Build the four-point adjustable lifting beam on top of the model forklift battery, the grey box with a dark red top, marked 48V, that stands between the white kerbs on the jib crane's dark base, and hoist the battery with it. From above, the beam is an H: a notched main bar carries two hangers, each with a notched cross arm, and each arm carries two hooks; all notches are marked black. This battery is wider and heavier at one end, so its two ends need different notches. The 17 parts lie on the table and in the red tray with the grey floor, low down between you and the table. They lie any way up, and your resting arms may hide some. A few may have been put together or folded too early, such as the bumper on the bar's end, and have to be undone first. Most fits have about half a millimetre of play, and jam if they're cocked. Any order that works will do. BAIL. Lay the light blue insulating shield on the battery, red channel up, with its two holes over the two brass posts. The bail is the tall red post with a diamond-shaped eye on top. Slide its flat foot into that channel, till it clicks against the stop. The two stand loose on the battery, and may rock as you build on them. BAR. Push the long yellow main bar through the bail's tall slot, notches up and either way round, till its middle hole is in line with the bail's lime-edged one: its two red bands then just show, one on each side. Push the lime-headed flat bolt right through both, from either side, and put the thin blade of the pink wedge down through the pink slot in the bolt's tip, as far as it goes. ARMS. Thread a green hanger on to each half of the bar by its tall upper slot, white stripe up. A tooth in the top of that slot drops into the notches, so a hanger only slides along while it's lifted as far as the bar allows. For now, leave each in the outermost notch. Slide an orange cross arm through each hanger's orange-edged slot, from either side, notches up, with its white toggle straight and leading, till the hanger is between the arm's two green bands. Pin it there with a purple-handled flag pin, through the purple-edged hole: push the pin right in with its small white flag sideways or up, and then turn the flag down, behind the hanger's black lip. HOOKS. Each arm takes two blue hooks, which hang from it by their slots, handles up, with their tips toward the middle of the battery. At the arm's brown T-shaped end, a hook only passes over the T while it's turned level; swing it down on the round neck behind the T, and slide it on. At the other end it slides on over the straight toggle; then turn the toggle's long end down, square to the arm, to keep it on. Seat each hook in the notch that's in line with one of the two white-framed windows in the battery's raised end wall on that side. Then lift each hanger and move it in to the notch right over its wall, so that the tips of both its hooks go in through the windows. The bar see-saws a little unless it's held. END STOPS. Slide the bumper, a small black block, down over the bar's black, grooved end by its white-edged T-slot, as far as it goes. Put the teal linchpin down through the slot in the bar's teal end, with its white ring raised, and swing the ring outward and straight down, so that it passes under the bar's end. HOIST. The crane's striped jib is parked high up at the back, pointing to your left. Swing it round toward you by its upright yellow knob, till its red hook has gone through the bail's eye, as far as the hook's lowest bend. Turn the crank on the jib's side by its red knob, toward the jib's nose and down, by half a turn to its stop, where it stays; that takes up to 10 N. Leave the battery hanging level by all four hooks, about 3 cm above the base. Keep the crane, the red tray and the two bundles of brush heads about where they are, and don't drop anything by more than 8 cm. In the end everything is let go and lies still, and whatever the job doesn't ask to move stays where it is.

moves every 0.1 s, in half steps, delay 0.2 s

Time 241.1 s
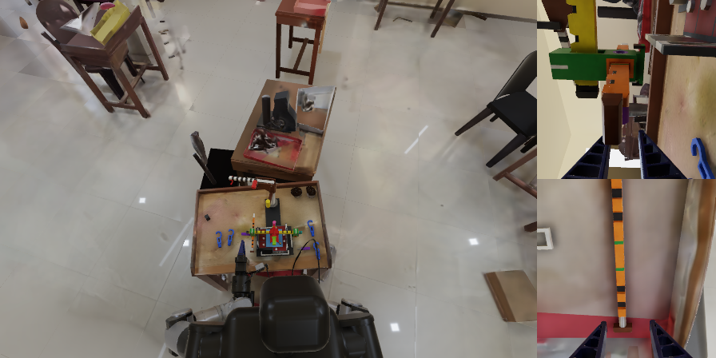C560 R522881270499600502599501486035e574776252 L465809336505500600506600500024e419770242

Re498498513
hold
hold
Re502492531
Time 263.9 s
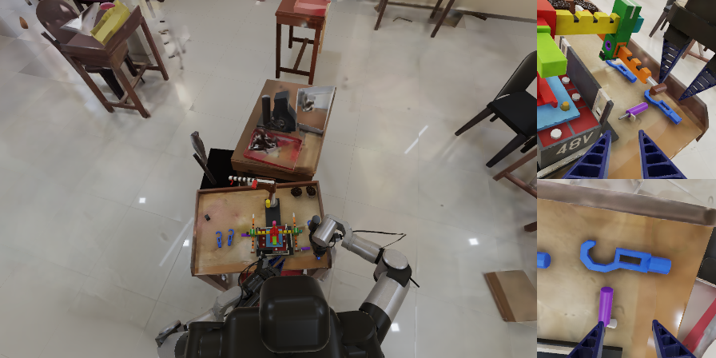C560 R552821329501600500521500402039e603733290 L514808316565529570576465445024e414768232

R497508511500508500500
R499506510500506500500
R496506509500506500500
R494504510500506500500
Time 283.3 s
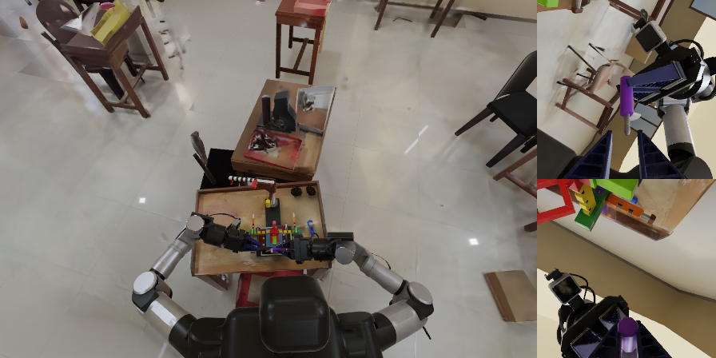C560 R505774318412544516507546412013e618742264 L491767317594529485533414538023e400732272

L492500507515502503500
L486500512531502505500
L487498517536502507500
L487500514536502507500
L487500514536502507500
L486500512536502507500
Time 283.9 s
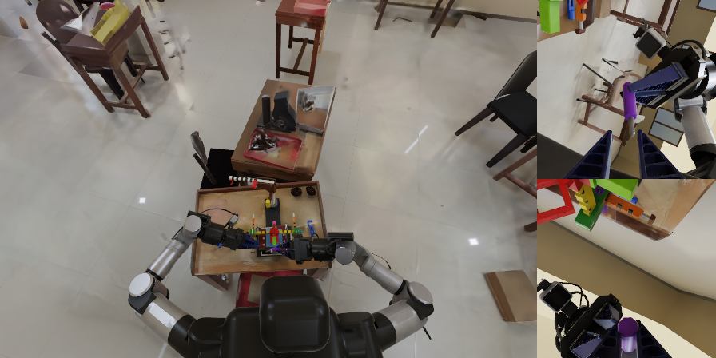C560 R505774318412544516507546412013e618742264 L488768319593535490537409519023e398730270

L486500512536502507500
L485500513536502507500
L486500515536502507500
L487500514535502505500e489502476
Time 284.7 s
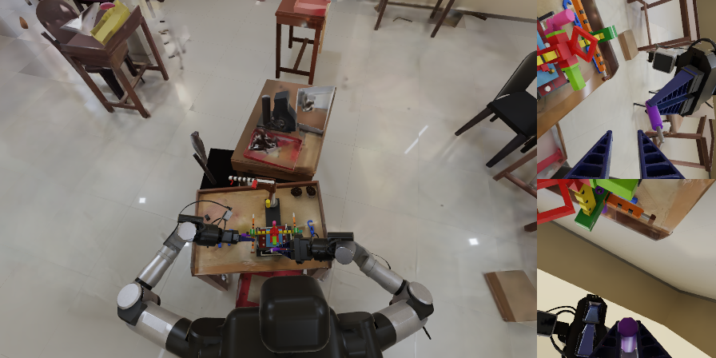C560 R505774318412544516507546412013e618742264 L481768326589544510545416470023e393727263

L486500512535502508500
L486498512535502508500
L487500514536502507500
L487500514536502507500e496518472
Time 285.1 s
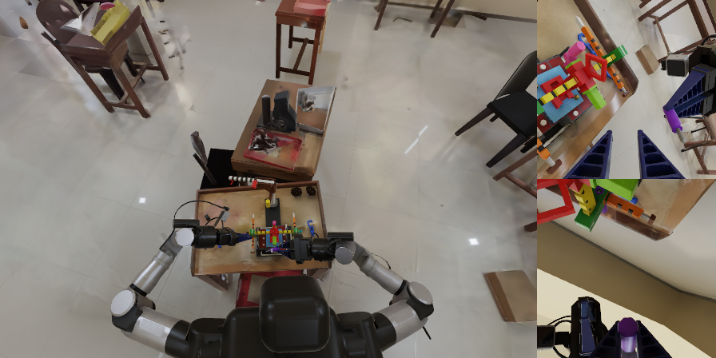C560 R505774318412544516507546412013e618742264 L478767329587545521549430448023e390726258

L488500511533502504500e497520474
L490496510527502503500
L492498509521500504500
L496498505513500502500
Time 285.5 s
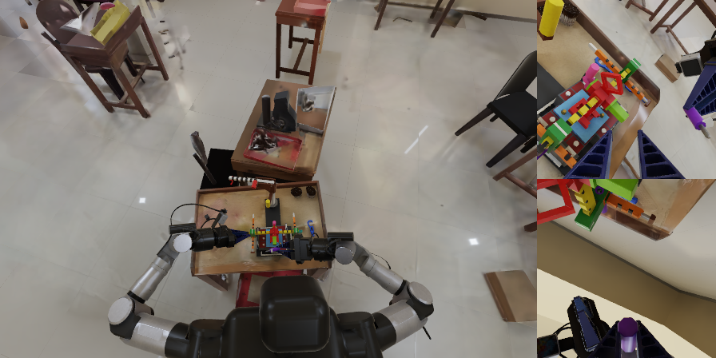C560 R505774318412544516507546412013e618742264 L475767332585543530551447432023e389728253

L497500502513500502500
L495500507517500502500
L495500507518502503500
L494498506515500503500
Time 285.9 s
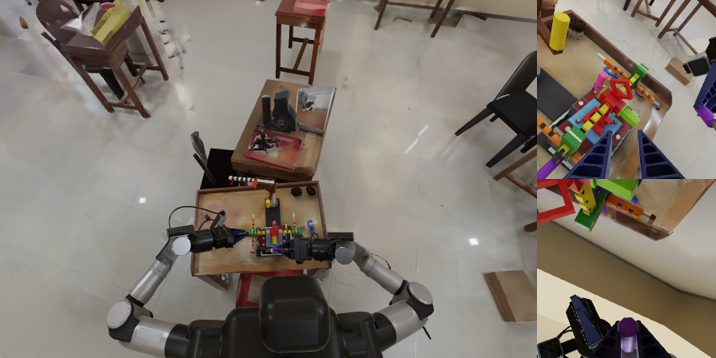C560 R505774318412544516507546412013e618742264 L474767334584541535552457426023e389729250

L498498504510500501500
hold
hold
hold
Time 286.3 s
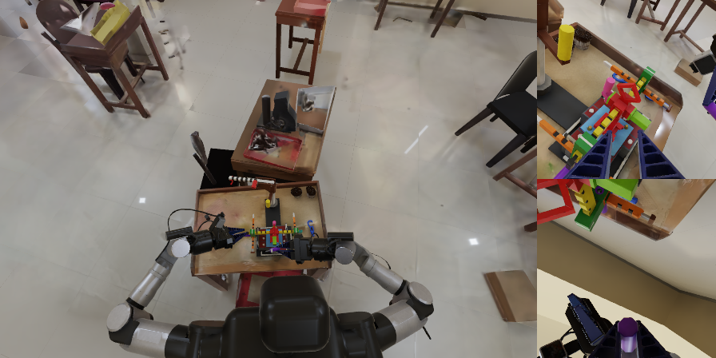C560 R505774318412544516507546412013e618742264 L473767335584539538552464422023e388730249

Re490526487
Re477550476
Re470560471
Re462562471
R504502502e457566469
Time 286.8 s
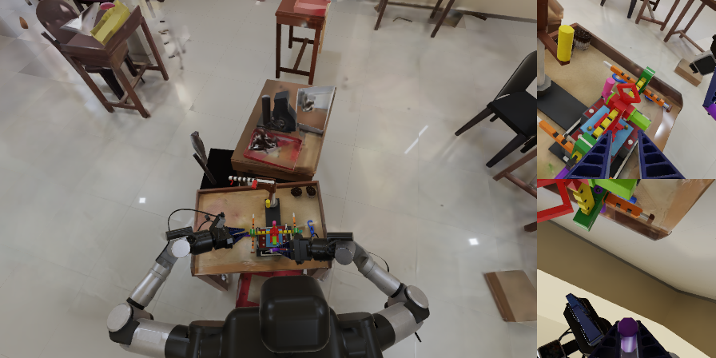C560 R504774317412544516508547412013e616747262 L473767335584539538552464422023e389730249

R506504506e449568467
R507504505e440570468
R508504507e434568469
R507506505e427564470
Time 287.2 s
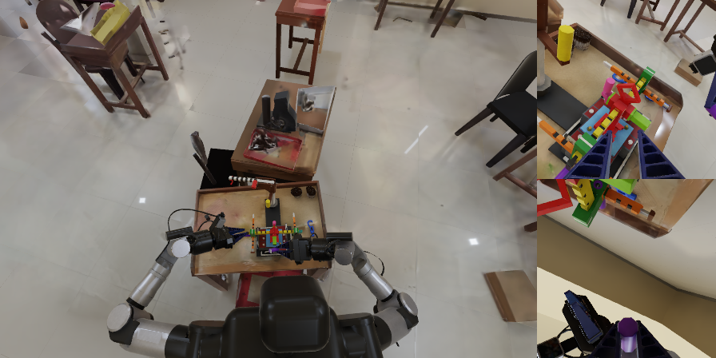C560 R504774317411543515508547412013e609757258 L473767335584539538552465422023e389730249

R507506505e424560472
R508506502
R506506503
R504508500
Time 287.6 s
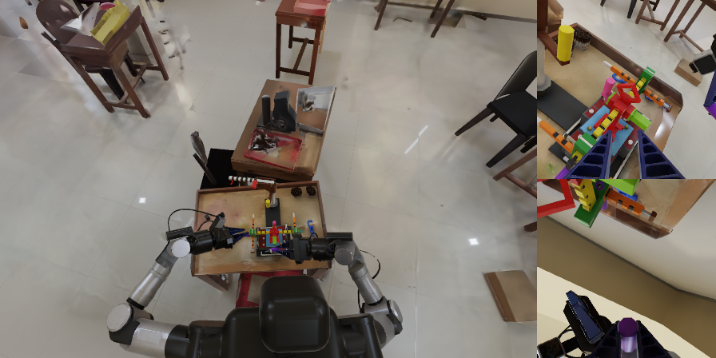C560 R504774318411543516507547412013e600765255 L473767335584539538552465422023e389730249

R502504499
hold
hold
hold
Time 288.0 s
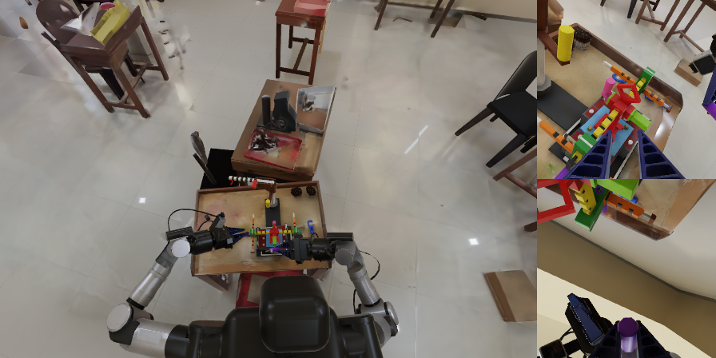C560 R505774318412544516507547412013e597767254 L473767335584539538552465422023e389730249

hold
hold
hold
hold
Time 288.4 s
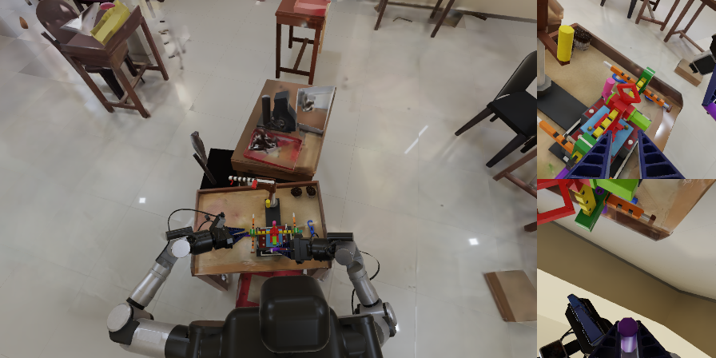C560 R505775318412544516507546412013e596768253 L473767335584539538552465422023e389730249

R519516512499504494490
R537534525497506488490
R552542530495508484490
R556540530497508483490
R556540530498508485490
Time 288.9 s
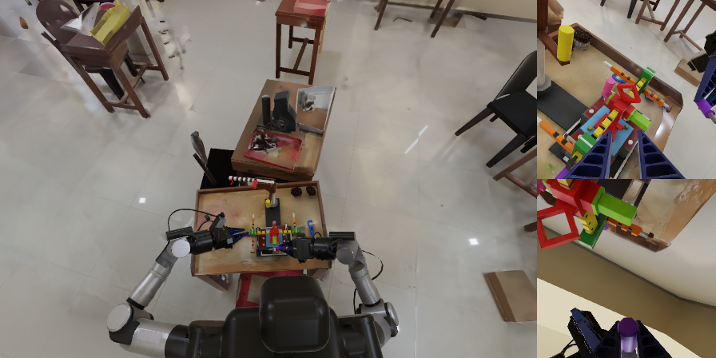C560 R510779321415549518507545411013e598767254 L473767335584539538552465422023e389730249

R558540524498508485490
R560540521498508485490
R562538520498506485490
R542526513497504490490
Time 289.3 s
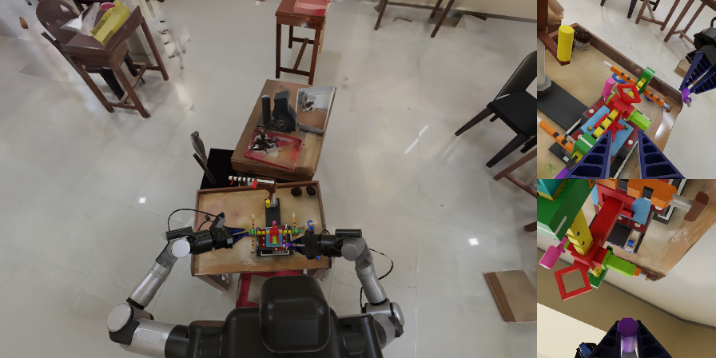C560 R521787326422558522507543410013e602764254 L473767335584539538552465422023e389730249

R545526513497506490490
R555532515497506488490
R566538518498506485490
R544524512499504491490
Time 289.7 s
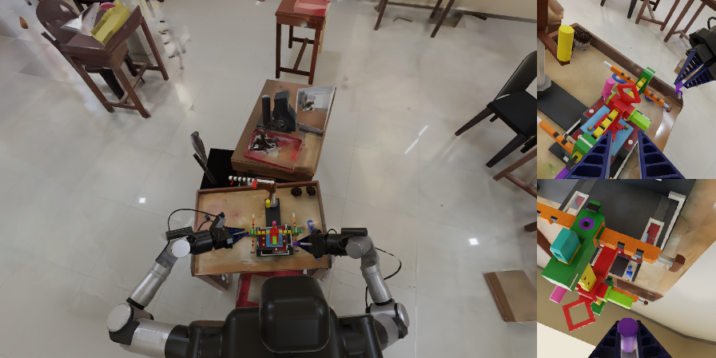C560 R531793329428565524506540409013e605762254 L473767335584539538552465422023e389730249

R543526514499506491490
R552532518497506488490
R556534521497506488490
R546530529497506488490
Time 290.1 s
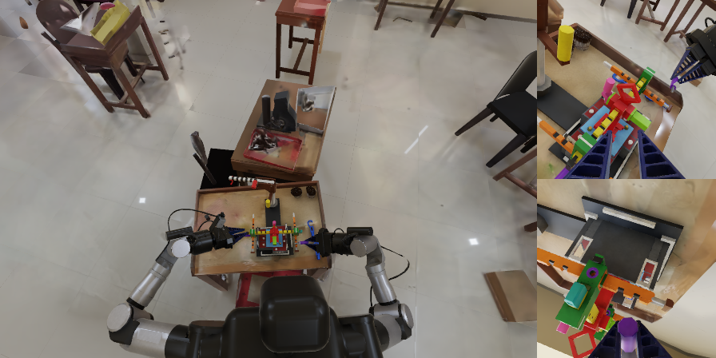C560 R541799332434571526506539408013e607760253 L473767335584539538552465422023e389730249

R540530533497506488490
R523520524499504491490
R509514523
R499512526500502496490
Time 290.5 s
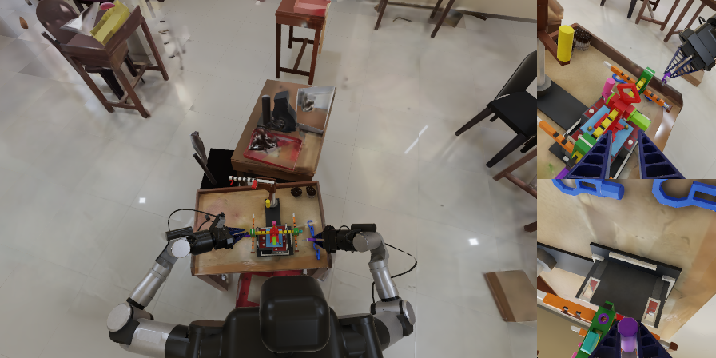C560 R551805337442577527505537407013e608759256 L473767335584539538552465422023e389730249

R497512527
R495508519
R497506515499500498490
R495504515
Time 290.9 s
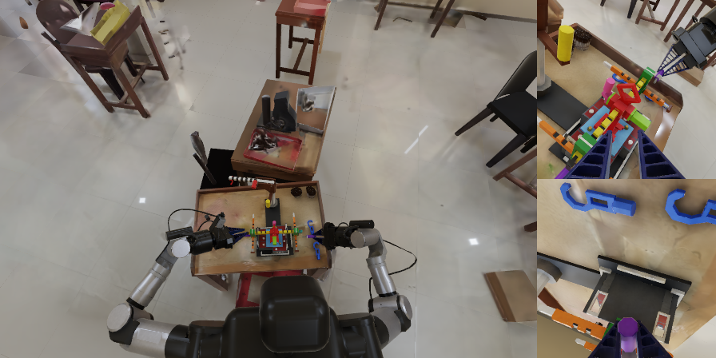C560 R551808342444578528505537407013e607758260 L473767335584539538552465422023e389730249

R494504513501500497490
R494506510
R494504510499502498490
R497504511
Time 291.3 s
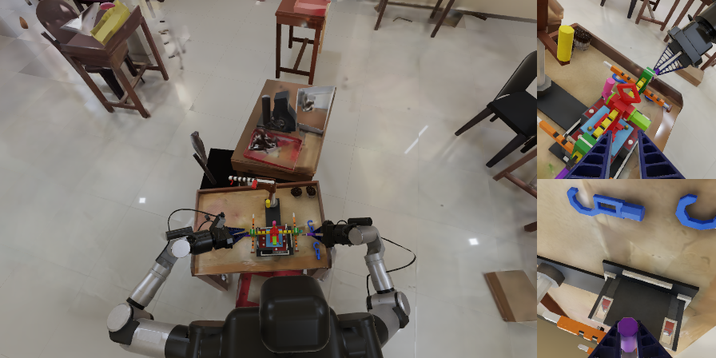C560 R551809344445579528505536407013e605758263 L473767335584539538552465422023e389730249

R496502509
R497502506
hold
hold
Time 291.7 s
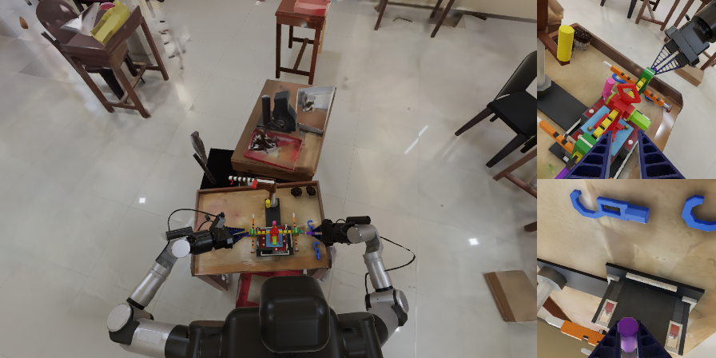C560 R550809346446580528504536407013e605758264 L473767335584539538552465422023e389730249

hold
R496502500
R492504498
R489504497499502498490
R489504497
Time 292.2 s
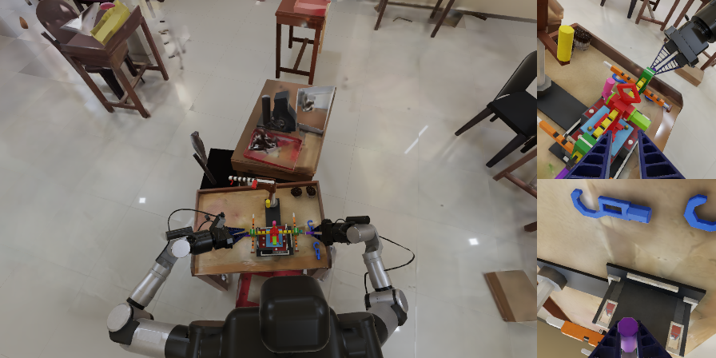C560 R549810346446580528505536407013e604758264 L473767335584539538552465422023e389730249

R494502497
hold
hold
hold
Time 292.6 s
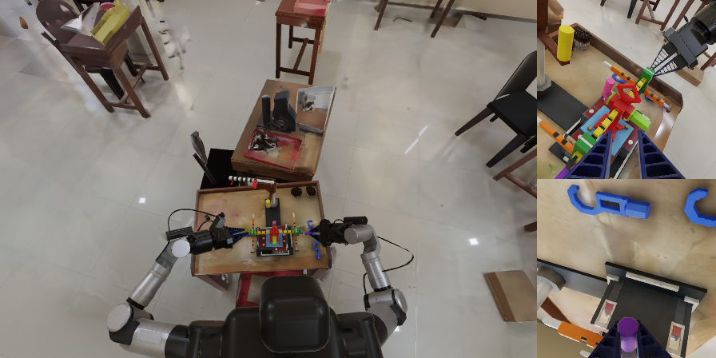C560 R548810346447580528504536407013e604759264 L473767335584539538552465422023e389730249

R495500499
R492500498498500501490
R487500498
R490498499
R490498499
R490498499
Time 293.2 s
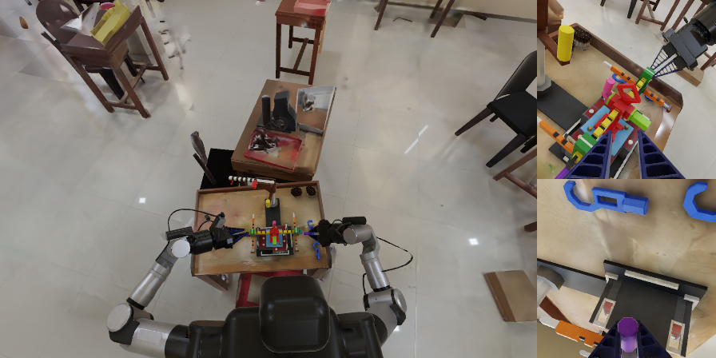C560 R547810346447580528504535406013e603759264 L473767335584539538552465422023e389730249

R488498500
R491498501
R494498501
hold
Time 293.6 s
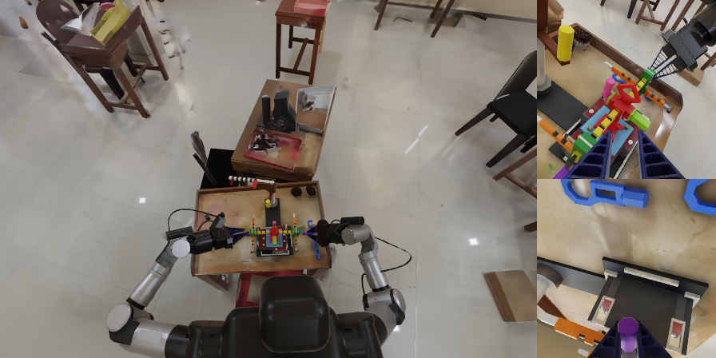C560 R545810346447580528504535406013e603759265 L473767335584539538552465422023e389730249

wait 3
R495500499498502501490
R492500498
R489500497
R492500498
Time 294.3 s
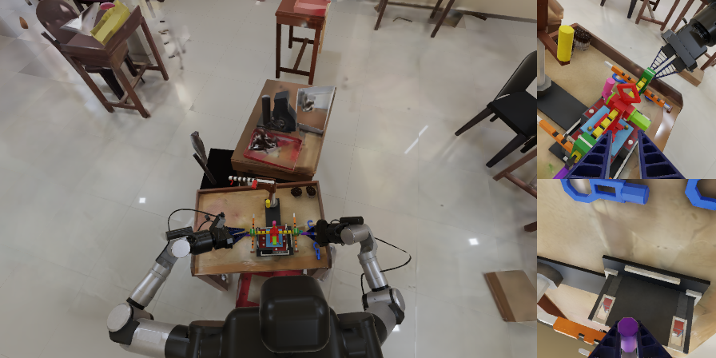C560 R544810346447580527503534406013e602759265 L473767335584539538552465422023e389730249

R490500499
R490500499
R488500500
R491500501
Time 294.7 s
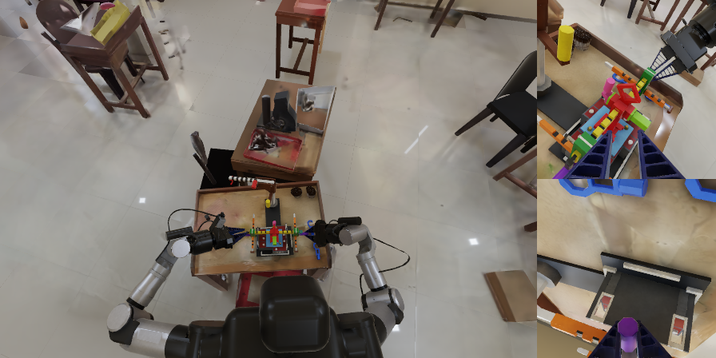C560 R542810345447580527503534406013e602760265 L473767335584539538552465422023e389730249

R496500500
hold
hold
hold
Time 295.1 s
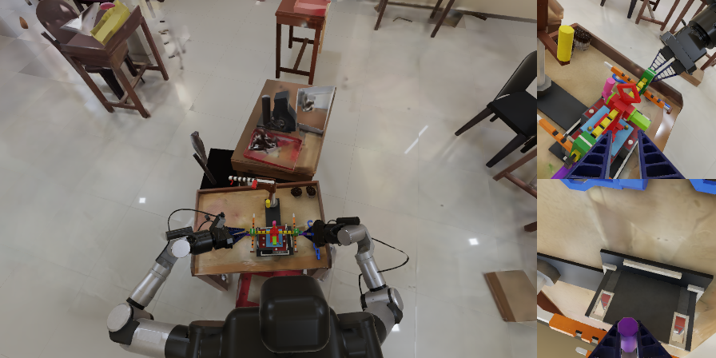C560 R541810345447580527503534406013e601760265 L473767335584539538552465422023e389730249

R499500498499502498490
hold
hold
hold
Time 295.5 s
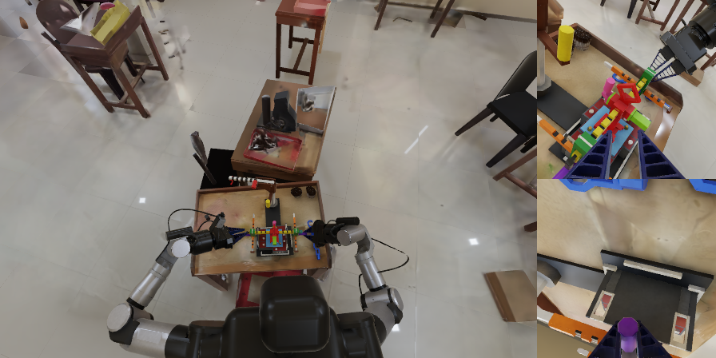C560 R541810345447580528502534406013e601760265 L473767335584539538552465422023e389730249

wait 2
R500500500516500500490
R499498503532502500490
R500498500536502502490
R500496500536500502490
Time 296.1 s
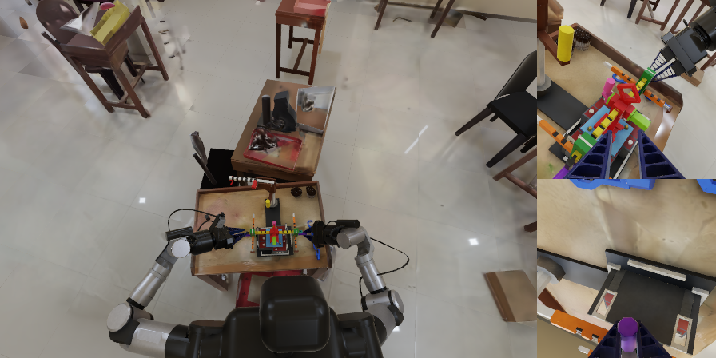C560 R540810346448578534503541409013e602762261 L473767335584539538552465422023e389730249

R502498499538502501490
R500498500538502501490
R500500500535502501490
R503498501535502501490
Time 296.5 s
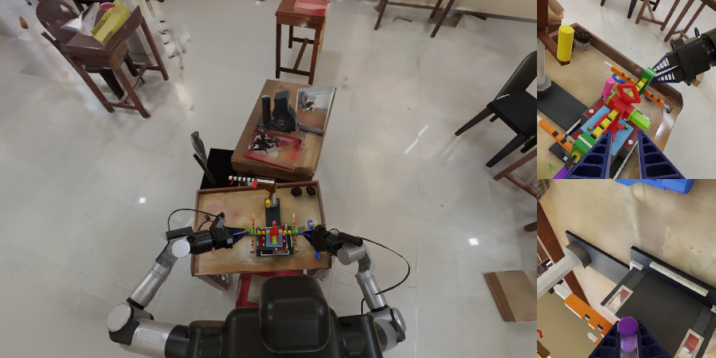C560 R540809346447565554502565424013e601766247 L473767335584539538552465422023e389730249

R501500497522502501490
R500502496
hold
hold
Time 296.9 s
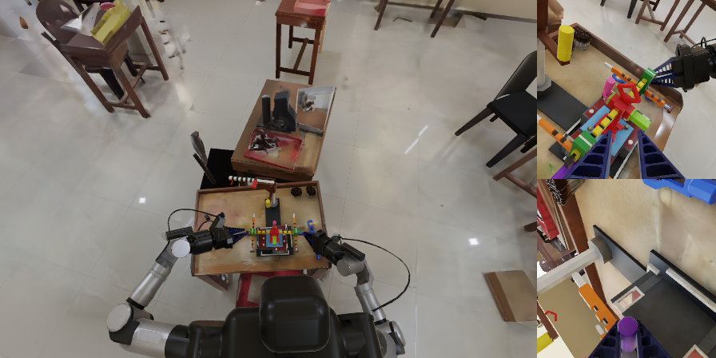C560 R541809346447553566501578438013e599768238 L473767335584539538552465422023e389730249

hold
hold
R500500500514500501490
R499498503531500501490
R503506498532502500490
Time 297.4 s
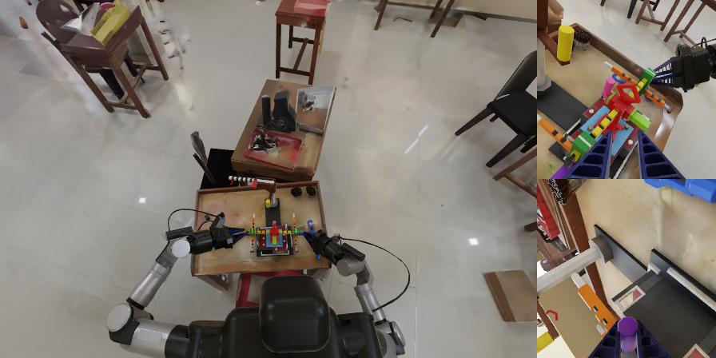C560 R540808346447551568501580440013e599768237 L473767335584539538552465422023e389730249

R503504498533504502490
R502504499533504502490
R503506498533502502490
R504504500533502502490
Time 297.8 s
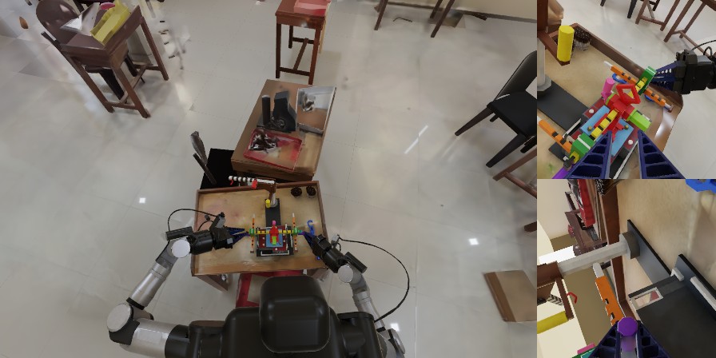C560 R540807346447532579500593462013e596769230 L473767335584539538552465422023e389730249

R506504499536504502490
R506504499536504502490
R504504500534502503490
R504504502518502503490e486506520
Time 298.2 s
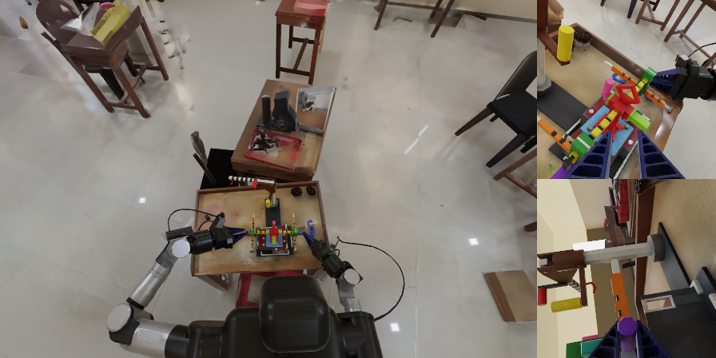C560 R540807346448510585500599488013e580775227 L473767335584539538552465422023e389730249

R504506502e510500506
R499504498
hold
hold
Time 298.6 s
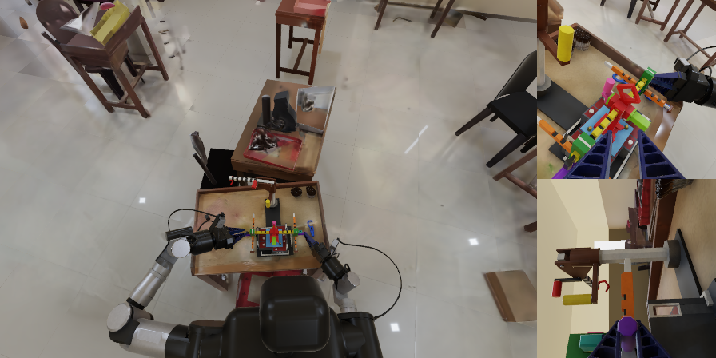C560 R541807346449500586498600499013e575777229 L473767335584539538552465422023e389730249

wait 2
R500500500499498498514
R500500500499500498512
R501500502502500499510
hold
R502498503
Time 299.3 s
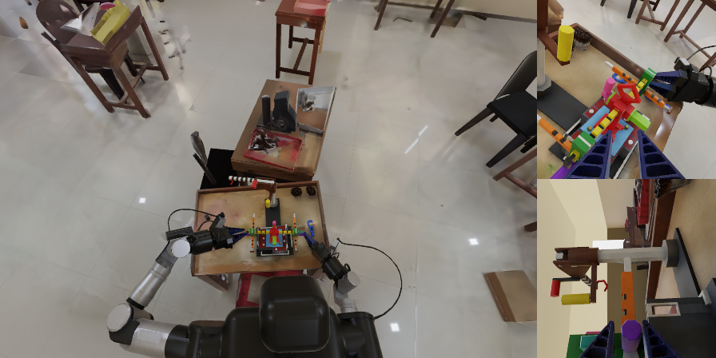C560 R540808346448500586499600499024e575777229 L473767335584539538552465422023e389730249

hold
R507500489
R514502476
R526500462
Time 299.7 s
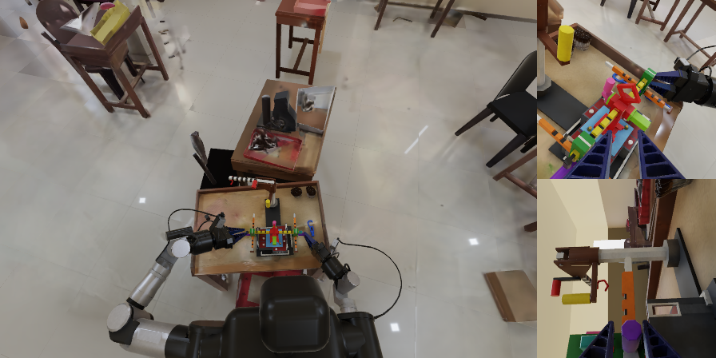C560 R540807346448500585499600500024e575776229 L473767335584539538552465422023e389730249

R530498453e532486459
R530492460505490488500e558480476
R520486470508478477500
R513478486511474475500
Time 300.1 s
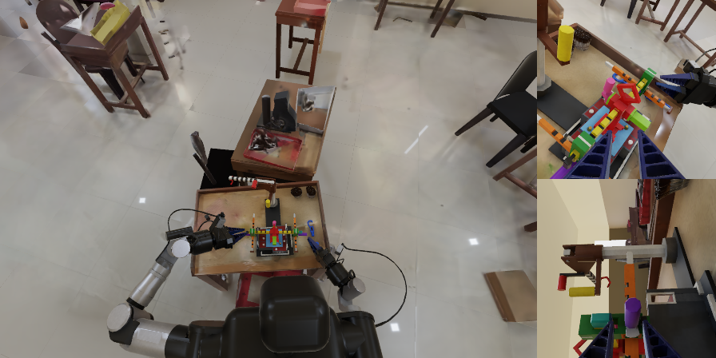C560 R546807339447500585500600500024e580775224 L473767335584539538552465422023e389730249

R506486494511472475500
R502488499513472474500
R501492502512472472500
R497494502512472472500
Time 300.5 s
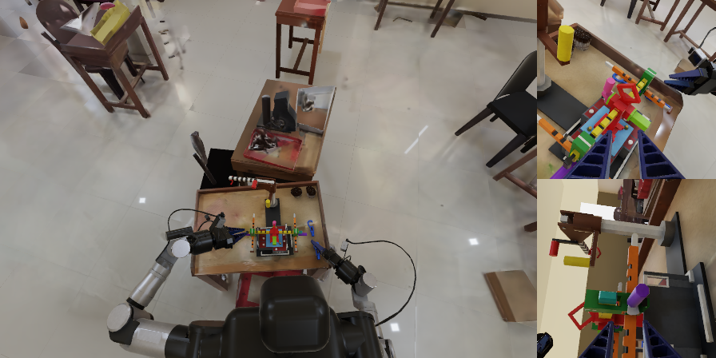C560 R548804336433505574517598509024e592771227 L473767335584539538552465422023e389730249

R498494504513474474500
R496496505513474474500
R497496506512472472500
R495496507512472472500
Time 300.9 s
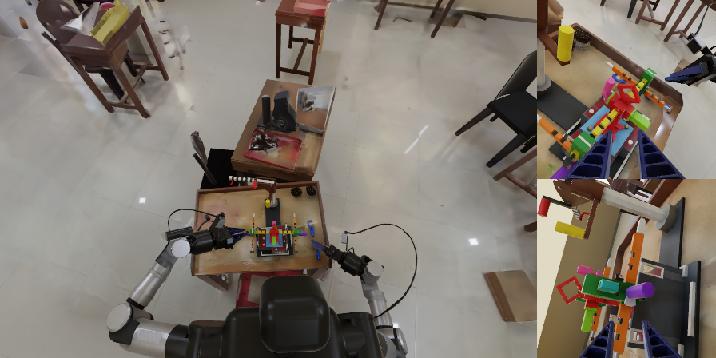C560 R548803336422514561533592522024e601767235 L473767335584539538552465422023e389730249

R497496506513472474500
R494496506511472475500
R495494507510472473500
R494494506512472472500
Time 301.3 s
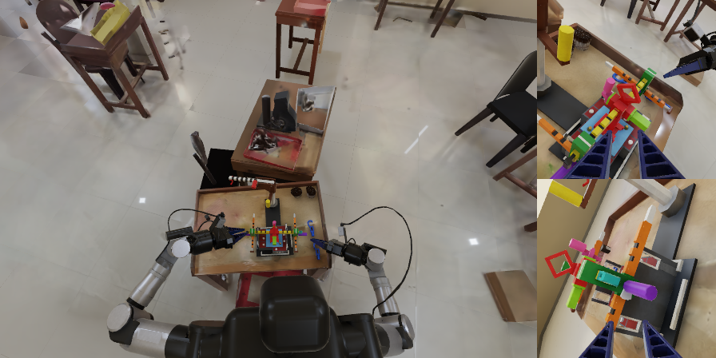C560 R548802337415525546544582537024e607762245 L473767335584539538552465422023e389730249

R497494506513474474500
R494492506513472474500
R495492507513472474500
R495492507513472474500
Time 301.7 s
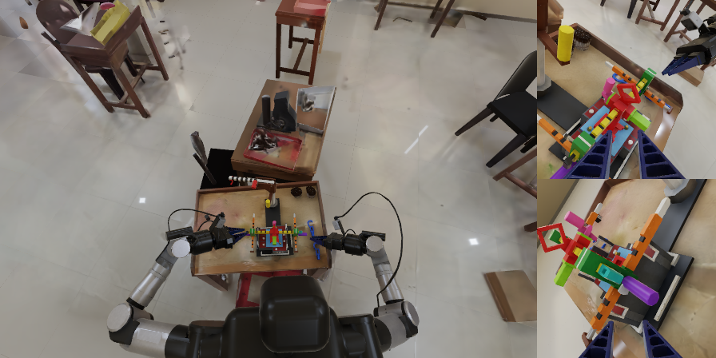C560 R547801338413539532550569553024e610757255 L473767335584539538552465422023e389730249

R496494505510472473500
R497490506512472472500
R497490506513472474500
R496490505513472474500
